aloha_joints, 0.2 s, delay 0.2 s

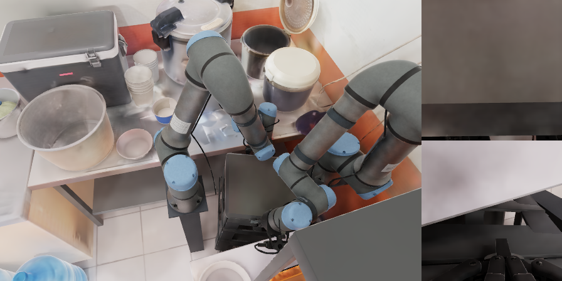R joints 199 -81 141 -155 -107 -63, -174 40 11, 25 17 -95, 14 97 22, 0. L joints 11 -66 133 -147 -107 -242, 125 -54 -71, -33 12 -94, 28 96 2, 40. Camera -468 275 1067, 56 -10 -82, -19 -98 -1
[0.189, -1.145, 2.328, -2.570, -1.873, -4.222, 0.46, 3.467, -1.419, 2.463, -2.702, -1.865, -1.096, 0.00]

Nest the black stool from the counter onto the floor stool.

[0.178, -1.130, 2.335, -2.590, -1.870, -4.233, 0.46, 3.470, -1.397, 2.469, -2.724, -1.882, -1.094, 0.00]
